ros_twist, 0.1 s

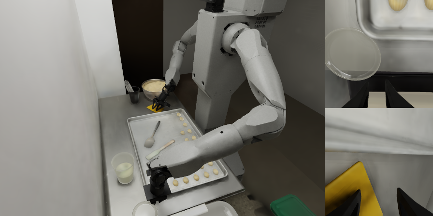R 371 -209 28, 63 15 -76, 74 18 65, 45. L 584 537 85, 4 1 -100, -100 0 -4, 21. Camera 693 948 883, -26 -78 -58, -95 31 0

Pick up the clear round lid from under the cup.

right_twist: {linear: {x: 0.002, y: 0.000, z: -0.019}, angular: {x: 0.03, y: 0.12, z: -0.02}}
right_gripper: {position: 0.045}
left_twist: {linear: {x: -0.001, y: 0.002, z: -0.153}, angular: {x: 0.01, y: 0.02, z: -0.03}}
left_gripper: {position: 0.022}
